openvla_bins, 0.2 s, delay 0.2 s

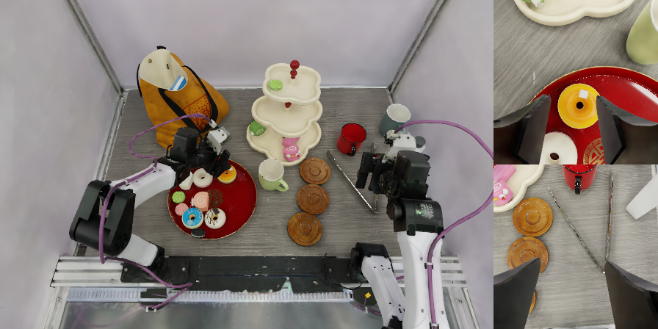R 347 25 818, 9 -42 90, 100 7 -6, 71. L -76 -17 1000, 68 -19 70, 61 67 -41, 51. Camera 961, -2 -50 -87

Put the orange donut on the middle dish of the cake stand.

128 128 128 128 128 128 213 128 128 128 127 127 129 151
